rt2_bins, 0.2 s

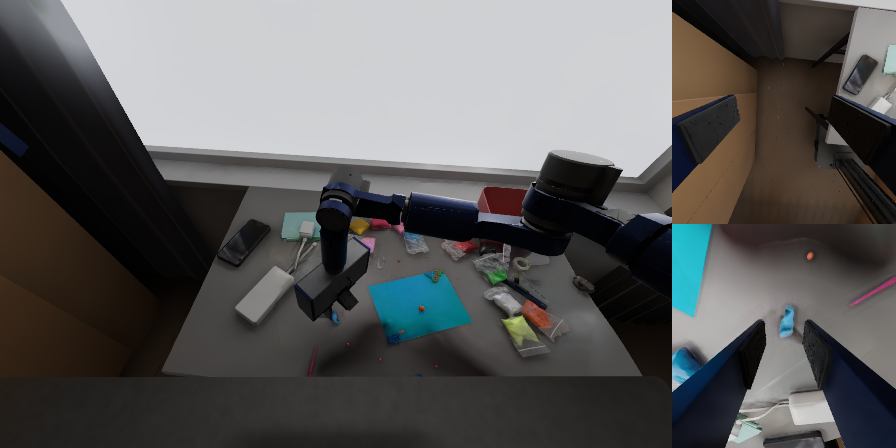R 388 -1 49, 0 0 -100, -71 71 0, 35. L 531 593 376, 18 0 -98, -1 -100 0, 86. Base. Head 0 49. Camera 117 -2 646, 66 0 -75, 0 -100 0

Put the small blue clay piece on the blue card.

0 129 129 121 128 128 109 150 128 128 128 128 128 128 0 128 128 128 128 128
